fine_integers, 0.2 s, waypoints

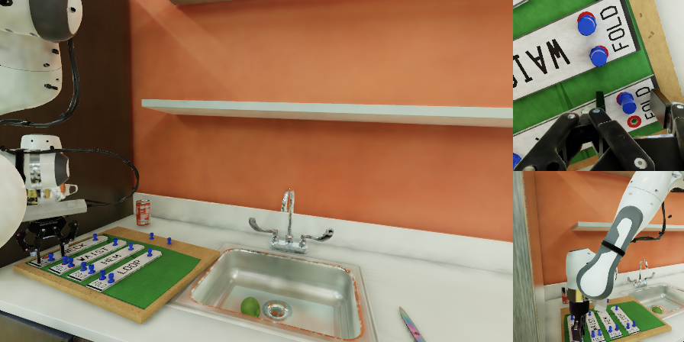R 397 376 148, 1 1 -100, -89 45 0, 45. Camera -78 -368 532, 95 28 -16, 29 -96 5
39715,37553,14811,-16346,26679,31,4519

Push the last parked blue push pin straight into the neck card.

39611,37480,15341,-16470,26608,46,4553
